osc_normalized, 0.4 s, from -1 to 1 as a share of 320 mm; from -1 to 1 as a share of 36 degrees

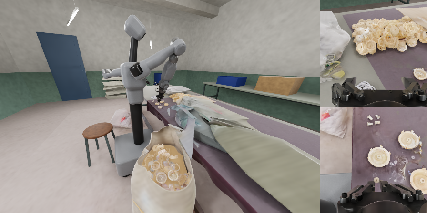R 275 30 64, 1 52 -85, 100 -2 0, 10. L 297 425 228, 72 -36 -59, -42 -91 4, 88. Camera -176 -1035 471, 38 85 -37, 91 -40 1

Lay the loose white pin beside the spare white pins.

[0.002, 0.063, -0.001, 0.105, -0.009, -0.005, 0.87, 0.000, 0.000, 0.000, 0.000, 0.000, 0.000, -1.00]
